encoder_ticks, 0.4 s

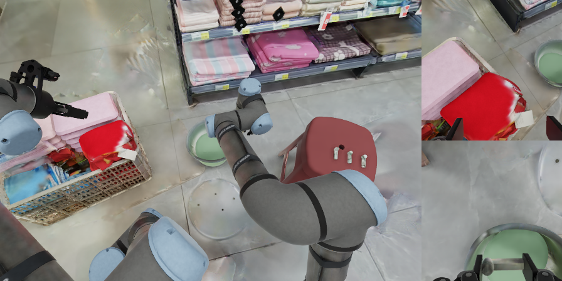R joints -59 -123 -84 -63 90 -208, 655 -16 269, 0 0 -100, -85 52 0, 46. L joints -23 -66 -103 -89 64 64, 374 486 604, 48 0 -88, 0 -100 0, 87. Camera 87 -38 1171, 47 14 -87, 28 -96 0
1373,646,1094,1334,3071,-320,46,1785,1292,875,1040,2773,2774,87

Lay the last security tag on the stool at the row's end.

1305,765,1036,1271,3072,-510,6,1785,1292,875,1040,2773,2774,87
